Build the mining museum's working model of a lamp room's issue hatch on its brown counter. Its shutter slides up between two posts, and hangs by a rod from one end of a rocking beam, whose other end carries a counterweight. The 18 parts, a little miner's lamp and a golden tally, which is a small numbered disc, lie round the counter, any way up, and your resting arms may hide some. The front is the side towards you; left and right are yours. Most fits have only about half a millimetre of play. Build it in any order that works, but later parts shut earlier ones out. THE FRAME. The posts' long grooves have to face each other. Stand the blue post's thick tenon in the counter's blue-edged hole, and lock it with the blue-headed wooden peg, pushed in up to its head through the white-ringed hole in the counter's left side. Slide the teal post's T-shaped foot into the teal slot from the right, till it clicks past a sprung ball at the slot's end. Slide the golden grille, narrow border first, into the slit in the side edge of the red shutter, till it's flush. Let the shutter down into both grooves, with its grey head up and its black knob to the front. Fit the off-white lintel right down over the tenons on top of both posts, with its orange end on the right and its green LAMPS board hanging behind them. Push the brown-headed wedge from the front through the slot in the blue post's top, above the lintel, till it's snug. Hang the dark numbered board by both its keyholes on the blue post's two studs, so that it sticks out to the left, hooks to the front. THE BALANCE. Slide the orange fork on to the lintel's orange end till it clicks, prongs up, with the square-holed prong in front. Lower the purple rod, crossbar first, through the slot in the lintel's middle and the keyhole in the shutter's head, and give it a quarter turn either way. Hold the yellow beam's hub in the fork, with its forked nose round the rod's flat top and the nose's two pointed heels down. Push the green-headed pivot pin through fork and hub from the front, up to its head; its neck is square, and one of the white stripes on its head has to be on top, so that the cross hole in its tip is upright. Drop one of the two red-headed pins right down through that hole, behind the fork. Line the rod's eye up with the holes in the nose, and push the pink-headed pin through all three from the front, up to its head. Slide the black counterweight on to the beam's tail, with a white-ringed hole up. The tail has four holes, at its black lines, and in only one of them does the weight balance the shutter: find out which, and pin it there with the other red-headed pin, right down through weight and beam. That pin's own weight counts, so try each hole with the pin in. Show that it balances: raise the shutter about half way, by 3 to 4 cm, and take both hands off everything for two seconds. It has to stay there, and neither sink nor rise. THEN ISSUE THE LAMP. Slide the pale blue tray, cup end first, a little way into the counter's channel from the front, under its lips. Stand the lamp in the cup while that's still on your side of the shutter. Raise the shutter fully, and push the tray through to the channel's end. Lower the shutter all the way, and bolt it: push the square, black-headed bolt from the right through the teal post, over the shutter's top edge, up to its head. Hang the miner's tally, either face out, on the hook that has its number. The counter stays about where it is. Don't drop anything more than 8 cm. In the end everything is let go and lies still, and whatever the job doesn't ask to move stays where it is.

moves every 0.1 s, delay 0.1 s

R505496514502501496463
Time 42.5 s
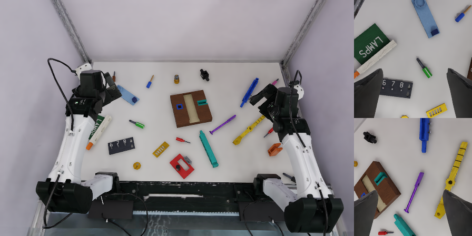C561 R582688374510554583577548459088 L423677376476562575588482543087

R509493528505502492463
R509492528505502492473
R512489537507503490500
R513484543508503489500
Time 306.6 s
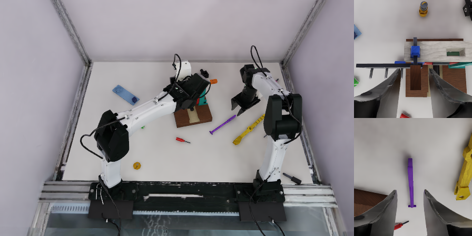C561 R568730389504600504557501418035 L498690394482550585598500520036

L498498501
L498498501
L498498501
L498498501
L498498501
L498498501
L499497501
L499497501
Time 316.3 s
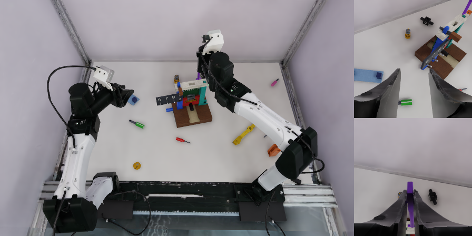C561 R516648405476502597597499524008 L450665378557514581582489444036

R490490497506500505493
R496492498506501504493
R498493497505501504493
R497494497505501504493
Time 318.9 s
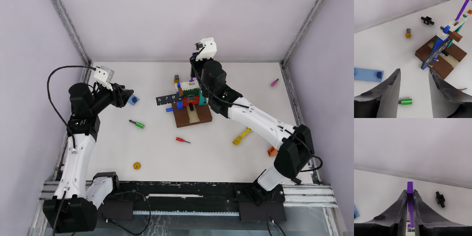C561 R511651404476497597597501524008 L450665378556515581583489445036

R500503501
R499503500
R499503500
R499502500
R500503501
R500503500
R499502500
R499502500
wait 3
R500503500
R501506500
R501508499500501500493
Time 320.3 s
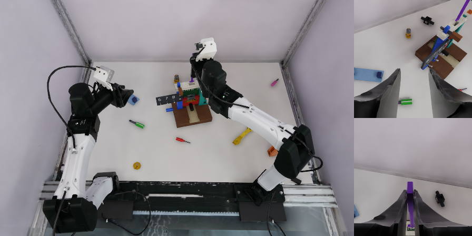C561 R511652403476498597597501524008 L450665378556515581583489445036

R501506499
hold
R502496500502501502493
R502495500
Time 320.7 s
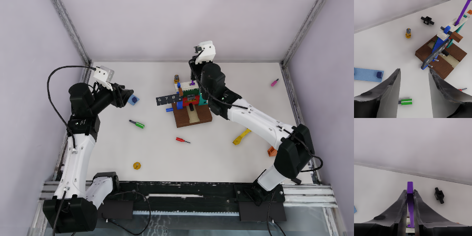C561 R511655403476500597597500524008 L450665378556515581583489445036

R502494500
R502494500
R501494500
R502494500
R502495500
R502496500
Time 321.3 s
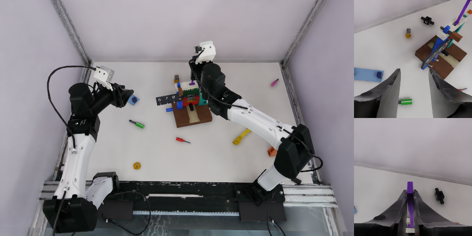C561 R511655403476499597597500524008 L450665378556515581583489445036

R501496500
R501496500
R500497499
hold
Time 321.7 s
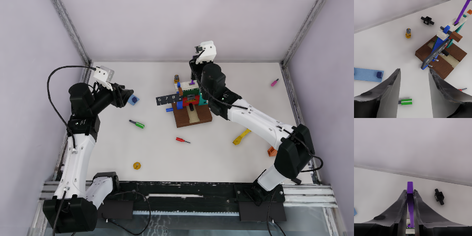C561 R512654403477498597597501524008 L450665378556515581583489445036

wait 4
R499501500
R498501500
R498503500
R498504500
R499505500
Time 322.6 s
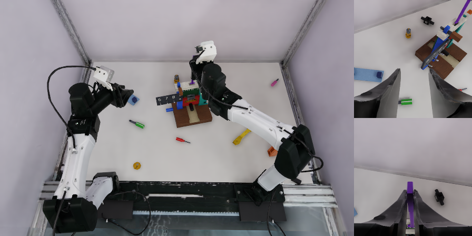C561 R512654403477497597597501524008 L450665378556515581583489445036

R500507500
R500509501
R500510500
R499507501
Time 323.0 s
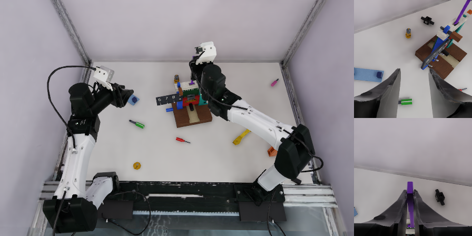C561 R512655403476497597597501524008 L450665378556515581583489445036

R500506501
R500504501
R500504501
R500505500
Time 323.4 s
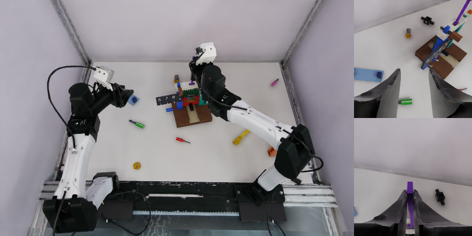C561 R512655403476497597597501524008 L450665378556515581583489445036

R500505501
R500505501
R500504501
R500503501
R500502500
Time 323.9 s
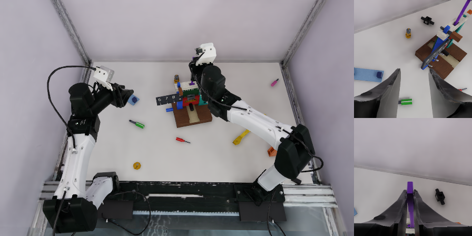C561 R512656403476497597597501524008 L450665378556515581583489445036

R499502500
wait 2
R500501501
R501501502501500501493
R501503502
R501507502
R500507501
R499507501
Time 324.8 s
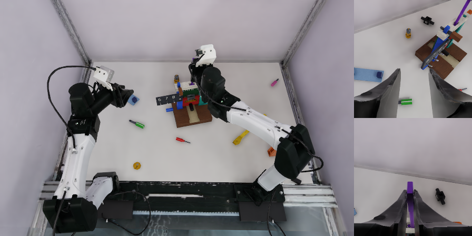C561 R512658403477497597597501524008 L450665378556515581583489445036

R499507501
R499506502
R499508502
R499509502
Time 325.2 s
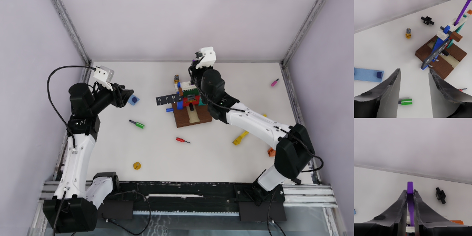C561 R512659403477496597597501524008 L450665378556515581583489445036

R499509502
R499511502
R498511502
R498511502
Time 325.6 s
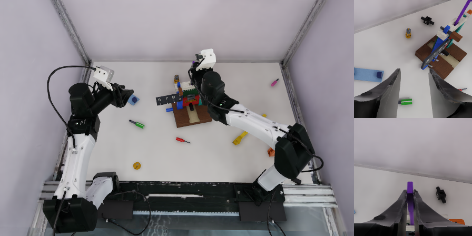C561 R512661403477496597597502524008 L450665378556515581583489445036

R498512503
R498512503
R497512503
R497514503
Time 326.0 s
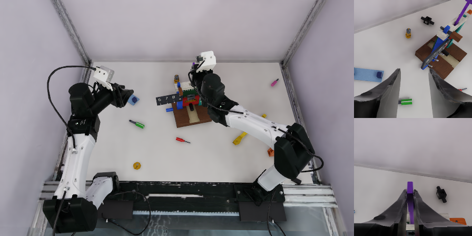C561 R512663403477495597597502524008 L450665378556515581583489445036

R497515503
R497516504
R496517504
R496518504
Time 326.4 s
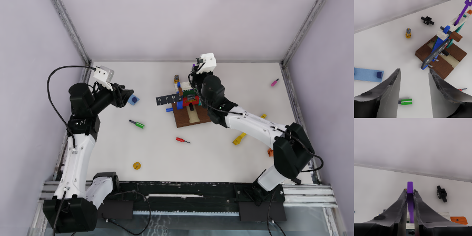C561 R512665402477495597597502524008 L450665378556515581583489445036

R496518504
R497518504
R497517504
R497516503
